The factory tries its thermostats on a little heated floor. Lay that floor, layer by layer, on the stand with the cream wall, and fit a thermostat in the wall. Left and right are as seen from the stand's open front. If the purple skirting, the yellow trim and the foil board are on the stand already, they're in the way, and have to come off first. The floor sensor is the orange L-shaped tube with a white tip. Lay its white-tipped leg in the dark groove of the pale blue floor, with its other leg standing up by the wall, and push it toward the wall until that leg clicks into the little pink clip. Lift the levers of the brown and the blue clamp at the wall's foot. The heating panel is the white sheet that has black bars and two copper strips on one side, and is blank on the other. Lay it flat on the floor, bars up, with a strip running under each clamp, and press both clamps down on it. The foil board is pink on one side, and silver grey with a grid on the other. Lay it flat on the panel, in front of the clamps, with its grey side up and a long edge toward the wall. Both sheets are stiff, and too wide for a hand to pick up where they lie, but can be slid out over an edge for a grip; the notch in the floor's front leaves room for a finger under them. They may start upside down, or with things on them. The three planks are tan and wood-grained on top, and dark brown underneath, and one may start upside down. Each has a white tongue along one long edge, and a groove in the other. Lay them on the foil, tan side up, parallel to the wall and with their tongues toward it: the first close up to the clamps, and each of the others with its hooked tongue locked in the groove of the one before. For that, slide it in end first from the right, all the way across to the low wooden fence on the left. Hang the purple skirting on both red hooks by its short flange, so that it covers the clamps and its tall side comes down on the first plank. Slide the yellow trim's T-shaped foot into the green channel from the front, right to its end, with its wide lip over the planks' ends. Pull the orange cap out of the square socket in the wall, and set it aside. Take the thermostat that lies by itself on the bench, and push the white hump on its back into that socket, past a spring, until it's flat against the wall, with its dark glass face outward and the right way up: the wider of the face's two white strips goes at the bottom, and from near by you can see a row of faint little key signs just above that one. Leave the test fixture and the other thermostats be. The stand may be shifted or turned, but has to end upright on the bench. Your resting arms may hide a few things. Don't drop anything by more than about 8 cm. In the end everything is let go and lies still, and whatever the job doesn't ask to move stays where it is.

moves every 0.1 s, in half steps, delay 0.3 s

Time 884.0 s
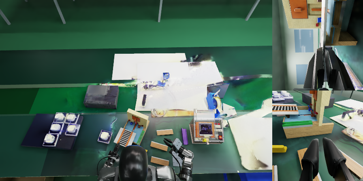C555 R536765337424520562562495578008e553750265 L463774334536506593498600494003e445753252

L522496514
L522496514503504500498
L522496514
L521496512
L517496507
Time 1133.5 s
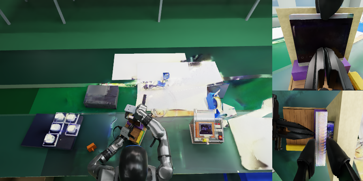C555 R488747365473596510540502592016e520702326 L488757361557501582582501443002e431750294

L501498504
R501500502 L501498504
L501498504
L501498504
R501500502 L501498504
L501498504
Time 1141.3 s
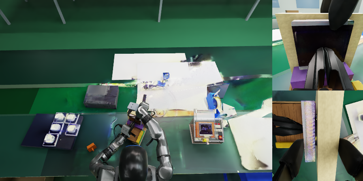C555 R494748370478597511542499591050e517703325 L489755364557499582582499443002e433750296

R494498499500498500460 L503506505
R494498499500498500460 L503508505
R493498497498498501460 L505508507
R493498497500498500460 L503508505
R493498497 L503508505
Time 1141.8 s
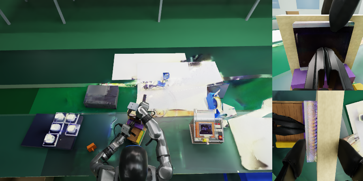C555 R494748371478597511542500591044e516704325 L490754365557498582582499443002e433750297

R496498498 L502508503
R494498499 L502508503
R494498499 L502508503
R494498499 L502508503
R493498497 L501508502
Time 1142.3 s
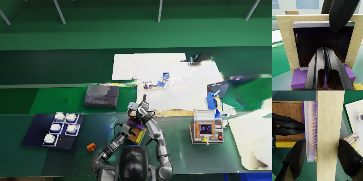C555 R494748371478597511543499590044e516704325 L490754366557498582582500443002e433750297

R493498497 L500508503
R493498497 L501508502
R493498497 L501506502
R498498501501500502521 L493510483
R502496506503500500521 L486512463
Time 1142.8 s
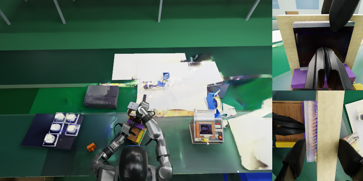C555 R494748371478597511542499591044e515704325 L490754366557498582582500443002e433750297

R502496506503502500517 L490510465
R515486507502506499500 L493506466
R517476503502506499500 L492508464
R518474502502506499500 L490512461
R518484502499506498500 L495510469497504502500
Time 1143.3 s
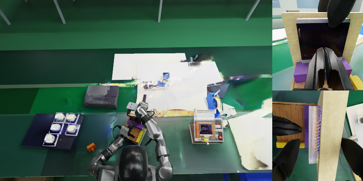C555 R492748371477597511539499592064e515703325 L488755362556499583583499444002e431749294

R516486501499506498500 L499510481
R518486505499508498500 L502510489
R517486503500506500500 L501514492
R518486505502506499500 L501514492
R517486503 L501514492
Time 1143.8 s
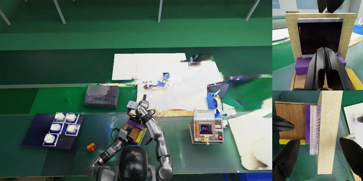C555 R493743370477597511539499592064e515701325 L486755357557498582582500443002e428749290

R516486501500506500500 L503512493
R517492503500508500500 L499508496
R515498504499508498500 L500504497
R513502505499506498500
R513500508502506499500
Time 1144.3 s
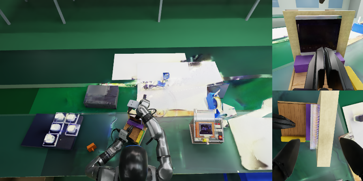C555 R494739370477597511539498592064e516699324 L486756357557500582582500443002e428749290

R512500506502506499500
R511502505502506499500
R510502503
R507502503
hold
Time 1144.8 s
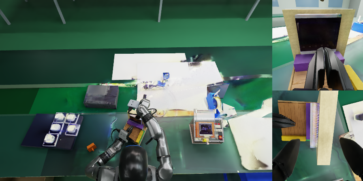C555 R495739370478597511540499592064e516699324 L486756356557501582582500443002e428749290

hold
hold
hold
hold
hold
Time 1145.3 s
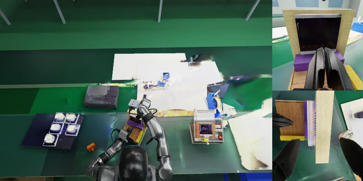C555 R496739370479597512542498591064e519699324 L486756356557501582582500443002e427748290

hold
R519500479506502513500 L482498498491504509500
R539500458514504524500 L462496495481508515500
R530500445513500522500 L461492496481508515500
R507500437517492525500 L459488494478510513500
R523498445523498530500 L452488494475512517500
R522492458520500528500 L460488499482508513500
R511490460523496530500 L459486497480510514516
R522500462529498534500 L449486497477512519516
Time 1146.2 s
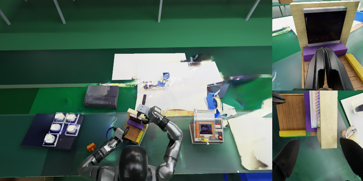C555 R507743363467592521548497588064e543703321 L478756355561519577578501438002e419740290

R519496472524500527500e566526437 L457486501483508514509
R509486479531496530505e560510421 L460484499481508511517
R518504473528498537505 L448484500478508518516
R532524463529502541500 L430482501472510527524
R523502474541500545500 L430484498470510523517
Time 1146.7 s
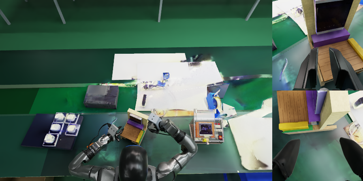C555 R516747354452581534552494585065e562714307 L469755352564539567572500431021e413726289

R521492481547498546500 L427486497468510525525
R522488487549498546500 L426486496468510525517
R512472504542498529500 L446490499480504517509
R518480502535500522500 L446496499481502518507
R522498490527500520500 L448492500483504517506
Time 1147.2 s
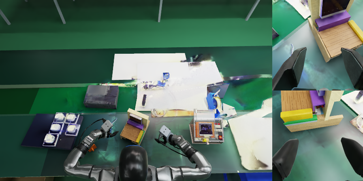C555 R526760343435560547558500581068e572713284 L456752350562562548564496423059e411714290

R529514479520502522500 L443488503485504520500
R520508486514498512500 L458496503489500512500
R516510484510498510500 L473496504497496507500
R514512485507500510500 L486494508
R516512484508500511500 L489492508
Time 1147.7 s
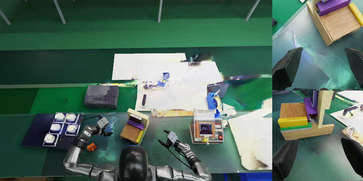C555 R531759342428535560562493578068e572720275 L447751349556576534559492420069e412711292

R513512484506500508500 L490490510
R511510485505500507500 L490490510
R510508486505500507500 L491490509
R511510488505500507500 L495492506
R511508488506500508500 L498496504
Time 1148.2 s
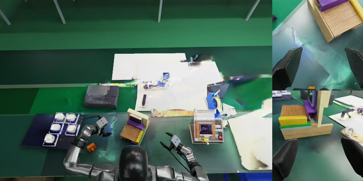C555 R535762340426525562563493578068e570727271 L446751348555577532559491420069e412711292

R508504490503500505500 L500498503
R503502490 L498498501
R500498493
R498500494
R499500496
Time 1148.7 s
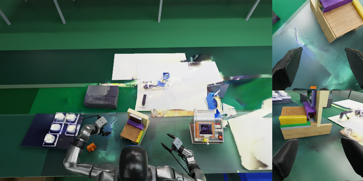C555 R537764338425519564564493577068e569731270 L445750349554577534561493421069e412711292

R498500494
R499500496
hold
hold
hold
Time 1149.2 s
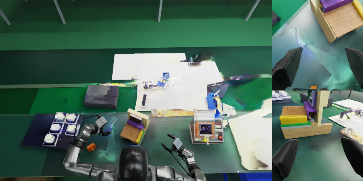C555 R536764338425520563564494577068e569731270 L445750349554577535561493421069e412711292

hold
hold
hold
hold
hold
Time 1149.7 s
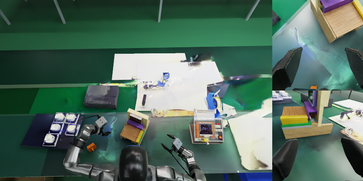C555 R536764338425520563563494577068e569731269 L445750349554577535561493421069e412711292

hold
hold
hold
hold
hold
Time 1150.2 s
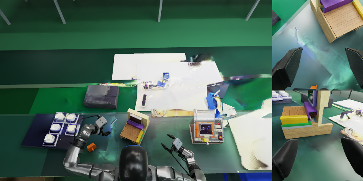C555 R536764338425520563563494577068e569731269 L445750349554577535561493421069e412711292

hold
hold
hold
hold
hold
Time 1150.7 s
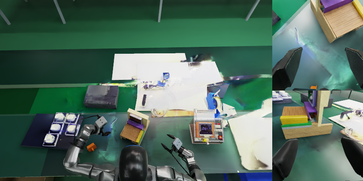C555 R536764338425519563564494577068e569731269 L445750349554577535561493421069e412711292

done
